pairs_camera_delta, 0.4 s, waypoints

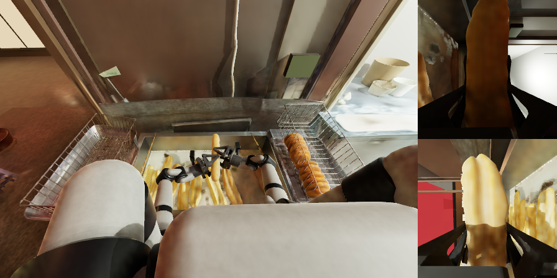R 33 74 749, -90 -30 31, 2 69 72, 67. L 37 108 717, 88 -36 32, -2 -69 -73, 69. Base. Camera 841, -2 -68 -73

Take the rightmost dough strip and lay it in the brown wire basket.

R: position x=+0 y=+0 z=+0 rotation rx=+0.0 ry=+0.0 rz=+0.0 grip=+23 | L: position x=-1 y=-1 z=+1 grip=-2
